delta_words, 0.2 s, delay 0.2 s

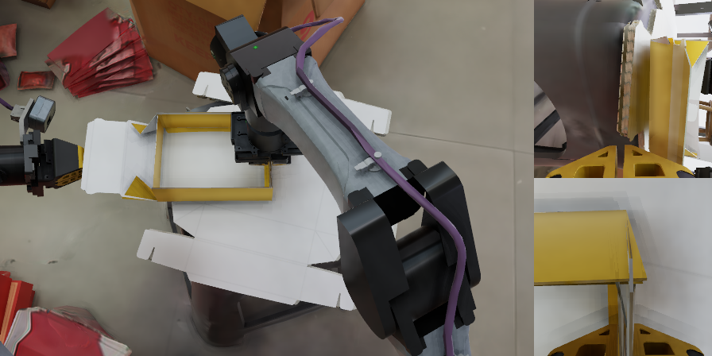R 3 675 279, 2 100 -1, 100 -2 2, 3. L -268 680 274, 91 38 20, 38 -92 1, 0. Camera 700, 0 94 34, 100 0 0

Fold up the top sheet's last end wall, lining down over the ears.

R left 2 away 1 tipleft 1 close 3 L right 10 up 17 tipnear 1 ccw 1 tipright 1
